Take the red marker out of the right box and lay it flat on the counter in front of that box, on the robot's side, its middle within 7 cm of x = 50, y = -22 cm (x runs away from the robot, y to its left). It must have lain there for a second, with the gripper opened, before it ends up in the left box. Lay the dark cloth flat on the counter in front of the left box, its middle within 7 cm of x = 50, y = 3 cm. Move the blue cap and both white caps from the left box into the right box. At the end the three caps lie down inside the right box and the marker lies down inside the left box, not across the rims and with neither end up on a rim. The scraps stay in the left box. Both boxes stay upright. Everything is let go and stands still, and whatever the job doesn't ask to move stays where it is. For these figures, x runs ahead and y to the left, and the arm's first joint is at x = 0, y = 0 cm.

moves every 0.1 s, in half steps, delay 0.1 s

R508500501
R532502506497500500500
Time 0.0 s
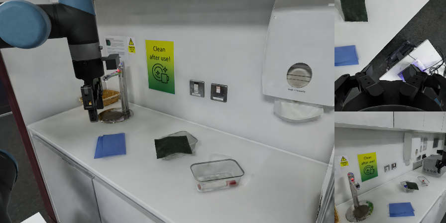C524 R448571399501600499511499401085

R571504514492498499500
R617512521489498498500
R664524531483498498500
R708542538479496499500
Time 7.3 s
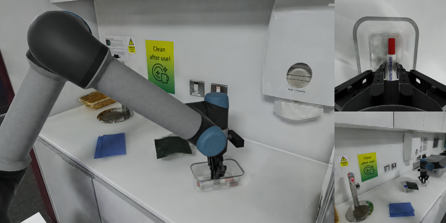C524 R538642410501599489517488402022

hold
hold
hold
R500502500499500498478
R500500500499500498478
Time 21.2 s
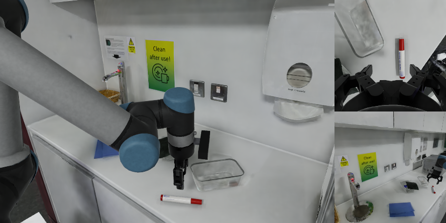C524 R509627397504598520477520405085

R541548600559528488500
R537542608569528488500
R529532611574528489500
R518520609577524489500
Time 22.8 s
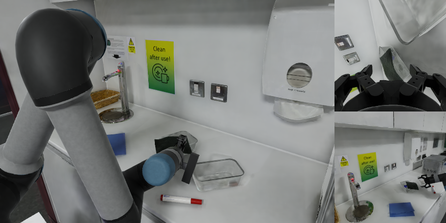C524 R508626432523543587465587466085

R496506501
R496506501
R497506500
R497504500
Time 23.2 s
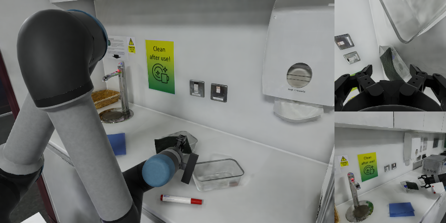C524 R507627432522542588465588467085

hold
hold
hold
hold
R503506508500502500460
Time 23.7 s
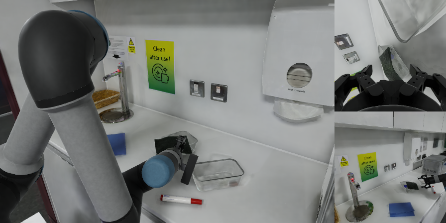C524 R507627432522542588465588467085

R504510515500502500460
R506516521500502500460
R505518524
R505518524502500499460
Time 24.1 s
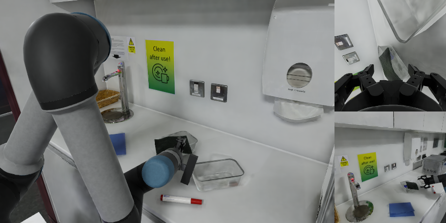C524 R507628433523542588465588467071

R505514519502500499472
R505510519500500500486
R505506519500500500491
R506504521500500500494
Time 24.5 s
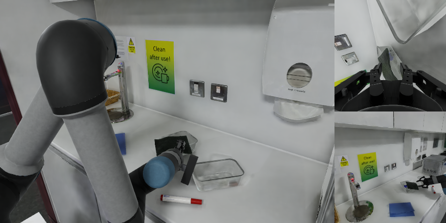C524 R508630436523542588465588468040

R506502521
R505502519
R506500518
R505500516
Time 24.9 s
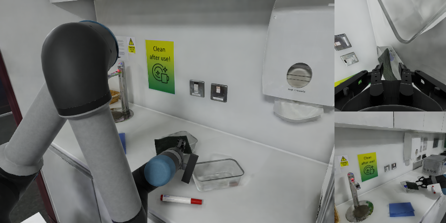C524 R508630438523541588465588468036

R504500515
R504500515
R504500512
R504500512
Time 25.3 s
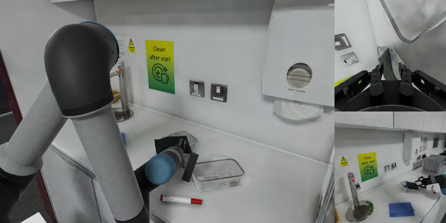C524 R509630439523541588465588468036

R504500512
R503500510
R503500510
R503500510
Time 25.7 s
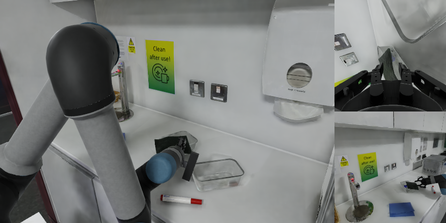C524 R509630440523541588465588468036

R503500510
R503500510
R503500510
R503500510
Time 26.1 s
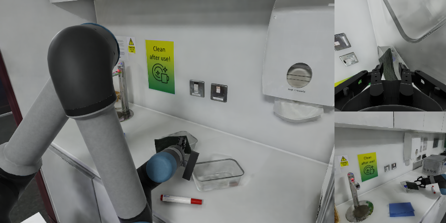C524 R509630441523541588465588468036

R503500510
R503500508
R502500506
R504500505
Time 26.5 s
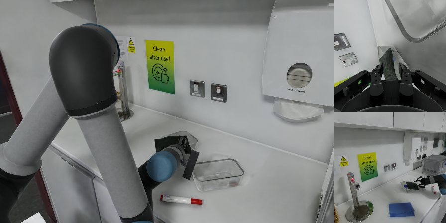C524 R509631442523541588465588468036

hold
hold
hold
hold
hold
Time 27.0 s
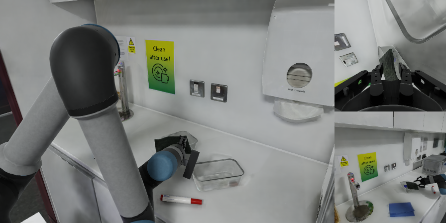C524 R510631443523541588465588468036

hold
hold
R498494501500500500464
R500488503500500500464
R499474506500500500464
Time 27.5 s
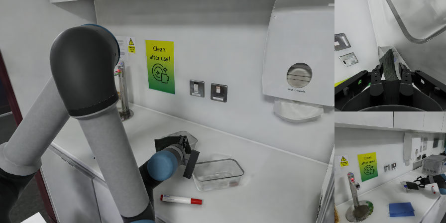C524 R510630443523542588465588468036

R502460509
R500440507500500500471
R501426504500500500485
R486408498494486492494
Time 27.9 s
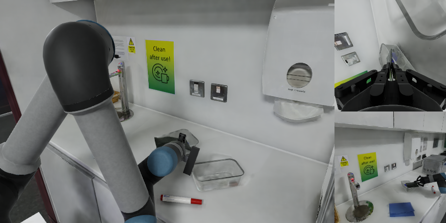C524 R510627444523541588465588468005

R471394492489474486495
R471414492489474486500
R474436492492480489500
R484462495494488492496
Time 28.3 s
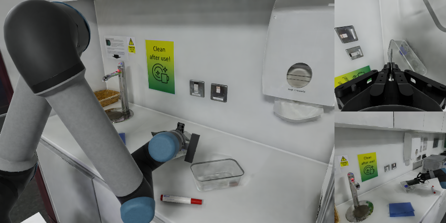C524 R508616443518544588471588462004

R489478496498494497496
R495488496
R498492497
R499496498
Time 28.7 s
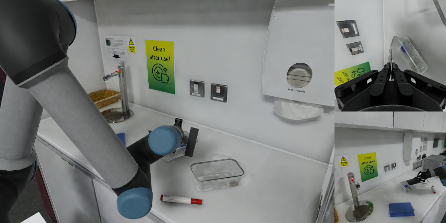C524 R507613443515545588474588460004

hold
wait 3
R488500494499498498496
R455498481496494495496
R411500465491486492496
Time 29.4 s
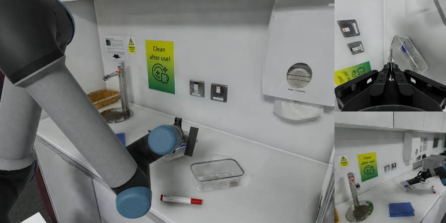C524 R506612443515545588475588459004

R364502450489480488496
R331506443487476487496
R320510446490476487496
R345512455493478490496
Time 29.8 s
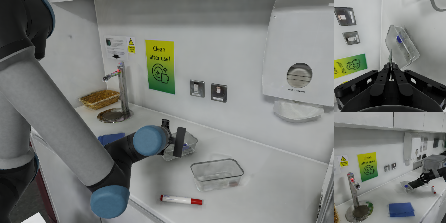C524 R492612437511548587481587454004

R390510471497484492496
R431508482498490494496
R463506491
R482504496
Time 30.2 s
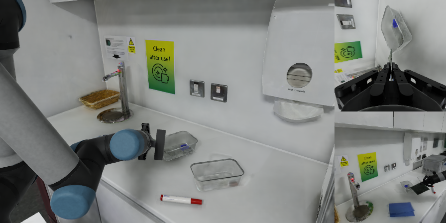C524 R478613433507550587488587451004

R492502499
hold
hold
hold
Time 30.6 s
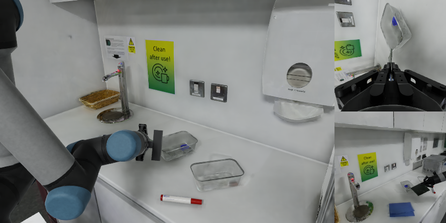C524 R476614433506550587489587451004

hold
R503512500
R506542501
R508580501
R506614501
R500630500
R494616499
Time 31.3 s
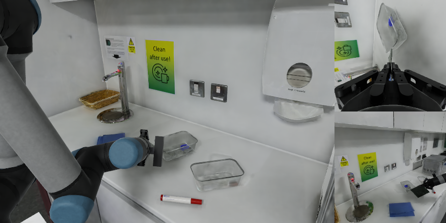C524 R477621433507550587489587451004

R493584500
R493554500
R494530499
R497516500
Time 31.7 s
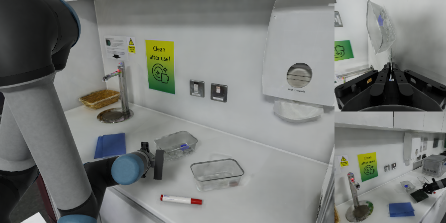C524 R476632433507550587489587451004

R497508500
R498506501
hold
hold
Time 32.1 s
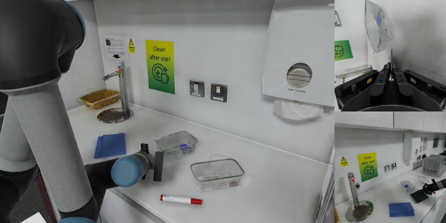C524 R476634433506550587489587451004

hold
R500502500500500503540
R500506500498500501540
R500508497500500500540
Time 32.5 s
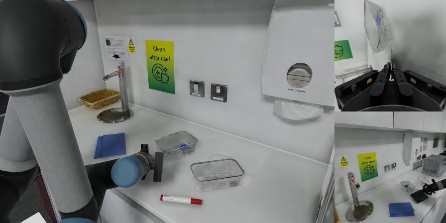C524 R476634433506550587489587451004

R501510494500500500540
R501508484490500500538
R499504473481500502523
R499500463474500502509
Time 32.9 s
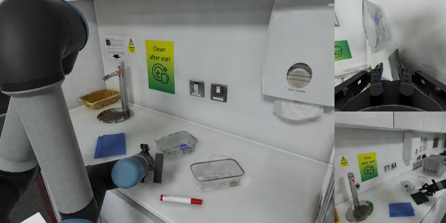C524 R476635432506551586488586450041

R499496456468500501500
R498492451467500503500
R498492454470500500500
R499462466478500501500
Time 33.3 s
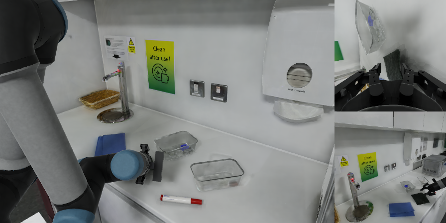C524 R475635428505561579487579440046

R500434477487500500500
R510406497477500500500
R519386515466500501500
R536376541451500502500
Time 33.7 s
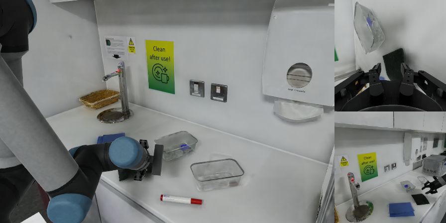C524 R475630425505568574487573433046

R549368561441500502500
R558364576437500503500
R564360587436500501500
R549388571450500500500
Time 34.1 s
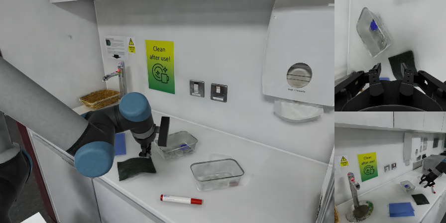C524 R481616431503582556486556419046

R533418550467500500500
R517450529482500499500
R508474514490500500500
R503486508
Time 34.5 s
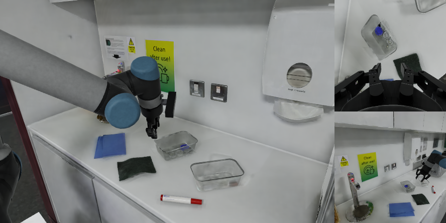C524 R486605437503591542486542410046

R502494503
hold
hold
hold
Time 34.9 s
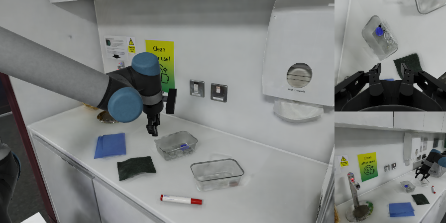C524 R486604438503592540486540410046

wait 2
R504506502498502501500
R515520513488510507500
R533540530475520514500
R550562550460530520500
R561584570446540521500
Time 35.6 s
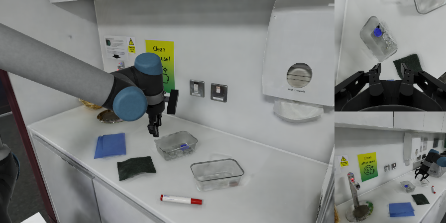C524 R488606440501593536481536409046

R563598583439544519500
R561604590436546511500
R550598585441540505500
R536580571453532501500
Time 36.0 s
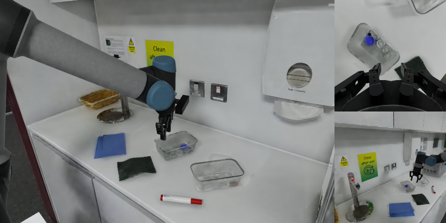C524 R494615447497599517465515407046

R522554549467520500500
R512532529482512499500
R505516516490506500500
R503508508
